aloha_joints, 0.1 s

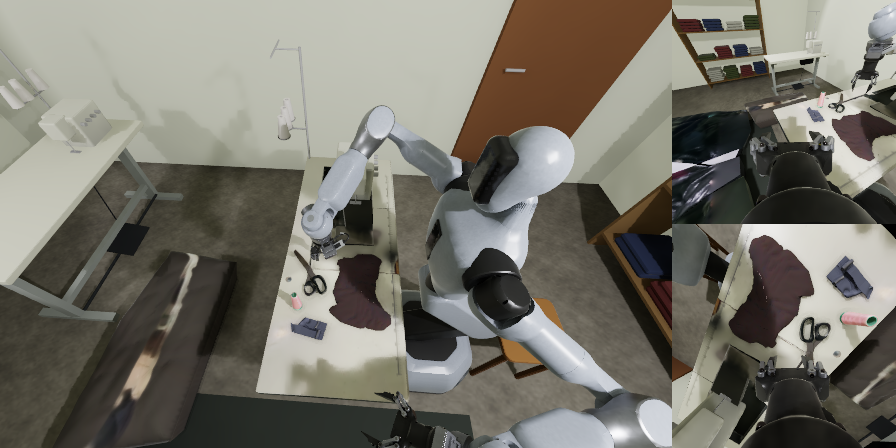R joints -124 -78 81 88 37 -27 -72, 459 -66 181, -3 -17 -98, 85 52 -12, 60. L joints 134 -53 -110 -123 -51 34 49, 294 448 286, 74 -30 -60, -37 -93 1, 90. Camera 378 507 1152, 4 -60 -80, -100 -7 0
[2.330, -0.918, -1.923, -2.155, -0.890, 0.599, 0.862, 1.00, -2.167, -1.363, 1.415, 1.538, 0.641, -0.471, -1.252, 0.66]

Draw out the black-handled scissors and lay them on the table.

done
